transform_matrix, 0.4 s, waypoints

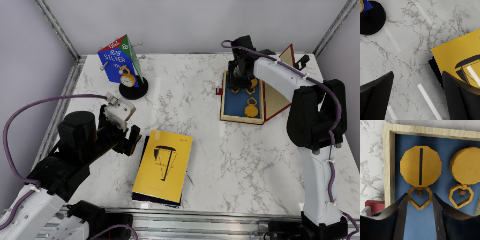R 532 -149 33, 51 -2 -86, -3 -100 1, 36. L 261 217 164, 77 -37 -52, -51 -85 -15, 73. Camera -3 24 704, 48 7 -87, 5 -100 -5
right matrix: 0.861 -0.025 0.508 0.532 -0.018 -1.000 -0.019 -0.149 0.508 0.007 -0.861 0.033; gripper: 0.036
left matrix: 0.382 -0.509 0.771 0.261 -0.380 -0.847 -0.371 0.217 0.842 -0.151 -0.517 0.164; gripper: 0.073

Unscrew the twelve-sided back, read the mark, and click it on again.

right matrix: 0.874 -0.032 0.485 0.508 -0.027 -0.999 -0.017 -0.153 0.485 0.001 -0.874 0.097; gripper: 0.023
left matrix: -0.226 -0.593 0.773 0.271 -0.521 -0.597 -0.610 0.132 0.823 -0.541 -0.173 0.213
